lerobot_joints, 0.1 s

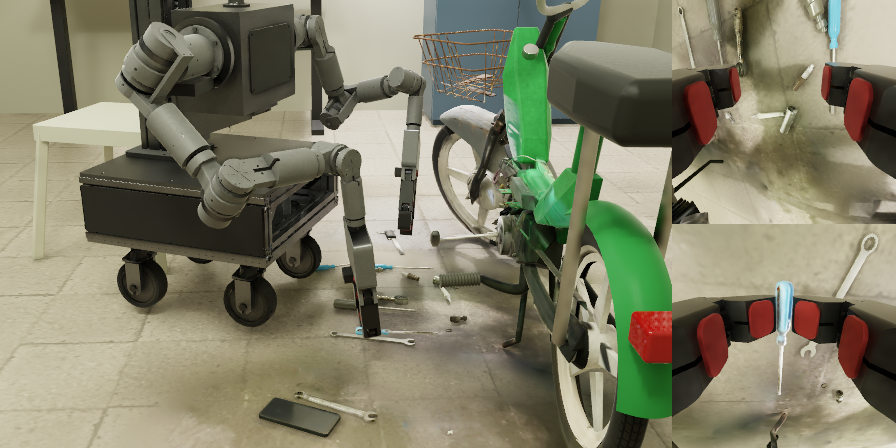R joints 140 -80 15 77 50 -78 36, 421 -189 71, 8 14 -99, -44 89 9, 3. L joints -94 -58 105 -114 -56 90 141, 371 325 158, 7 -45 -89, -12 88 -46, 106. Camera 894 -1741 945, -32 88 -34, 94 34 0
{"right_j1.pos": 140.0, "right_j2.pos": -80.0, "right_j3.pos": 15.1, "right_j4.pos": 77.0, "right_j5.pos": 49.9, "right_j6.pos": -77.7, "right_j7.pos": 36.5, "right_grip.pos": 2, "left_j1.pos": -94.1, "left_j2.pos": -58.4, "left_j3.pos": 105.1, "left_j4.pos": -113.6, "left_j5.pos": -55.6, "left_j6.pos": 89.9, "left_j7.pos": 140.6, "left_grip.pos": 100}

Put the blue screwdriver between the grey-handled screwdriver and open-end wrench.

{"right_j1.pos": 138.0, "right_j2.pos": -85.3, "right_j3.pos": 13.8, "right_j4.pos": 78.2, "right_j5.pos": 46.8, "right_j6.pos": -80.1, "right_j7.pos": 47.0, "right_grip.pos": 0, "left_j1.pos": -94.1, "left_j2.pos": -58.4, "left_j3.pos": 105.1, "left_j4.pos": -113.6, "left_j5.pos": -55.6, "left_j6.pos": 89.9, "left_j7.pos": 140.6, "left_grip.pos": 100}
